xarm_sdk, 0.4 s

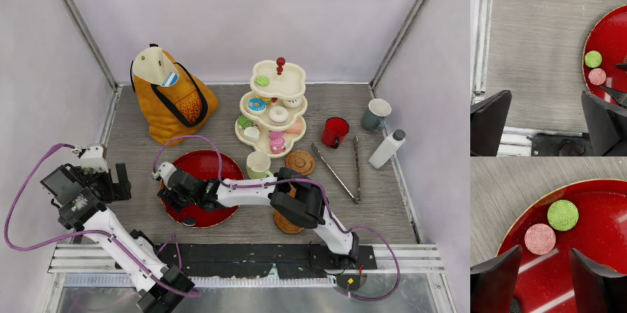R 198 233 57, 39 68 -62, 87 -49 1, 55. L 162 379 213, 76 6 -65, 9 -100 1, 82. Camera -176 13 961, 50 2 -87, 1 -100 -2
right.set_servo_cartesian([197.6, 232.6, 56.6, 178.7, -51.8, 62.0])
right.set_gripper_position(540)
left.set_servo_cartesian([162.2, 378.9, 212.7, 179.2, -49.8, 5.6])
left.set_gripper_position(811)

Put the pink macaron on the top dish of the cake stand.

right.set_servo_cartesian([201.6, 243.2, 40.7, 179.8, -54.9, 61.1])
right.set_gripper_position(549)
left.set_servo_cartesian([162.2, 378.8, 212.6, 179.3, -49.8, 5.5])
left.set_gripper_position(813)
